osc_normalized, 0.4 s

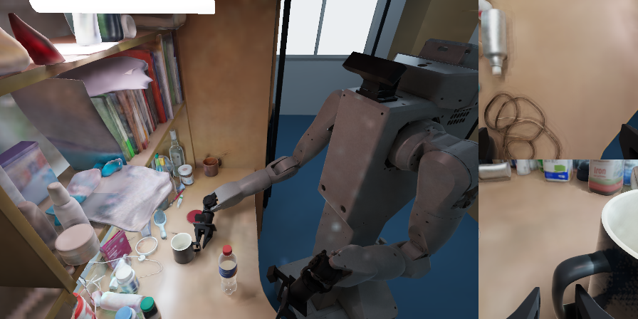R 637 -150 55, 41 87 -26, 89 -45 -9, 25. L 453 232 168, 57 -2 -82, -55 -76 -36, 89. Base. Camera 667 502 943, -25 -79 -56, -95 31 0

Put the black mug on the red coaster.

[0.002, 0.000, 0.013, 0.000, 0.000, 0.000, 1.00, 0.000, 0.000, 0.000, 0.000, 0.000, 0.000, -0.98, 0.000, 0.000, 0.000]
